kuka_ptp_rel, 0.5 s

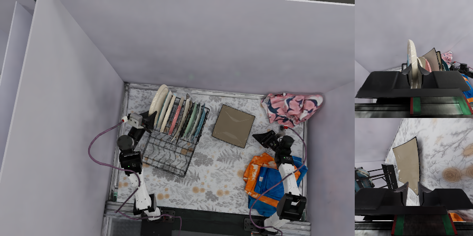R joints -5 122 82 -4 -35 44, 519 -228 72, 63 53 -57, -22 -58 -78, 26. L joints 16 117 144 -30 40 -13, 539 346 470, 92 -40 -3, -38 -89 26, 14. Camera 364 219 1533, 15 2 -99, 10 -100 0

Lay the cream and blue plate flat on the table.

R: GRIP(25.9)
L: PTP_REL {A1 0.14, A2 0.96, A3 1.72, A4 -0.50, A5 -0.45, A6 -0.12}
L: GRIP(0.0)
